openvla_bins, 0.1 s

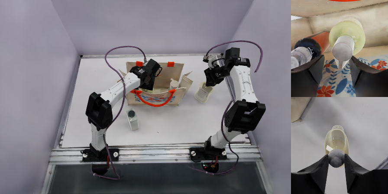R 371 -85 928, -34 10 94, 77 -54 33, 30. L -9 -64 961, 0 -5 100, 98 19 0, 48. Camera 963, 0 -50 -87

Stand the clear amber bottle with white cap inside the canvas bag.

129 124 115 134 126 134 0 128 121 114 130 132 134 140
